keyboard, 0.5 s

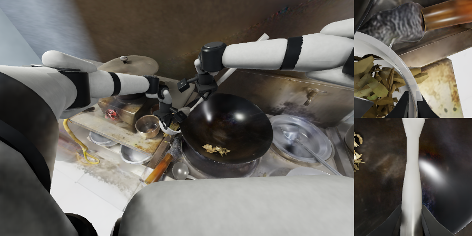R 114 362 461, 14 98 11, -13 -9 99, 15. L -67 503 411, -4 95 -32, -64 -27 -72, 6. Base. Camera 678, -2 73 68, 100 3 0

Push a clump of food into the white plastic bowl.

R> a29 r27 w4 k1 q1 l10 x15 L> a1 r1 s1 x6
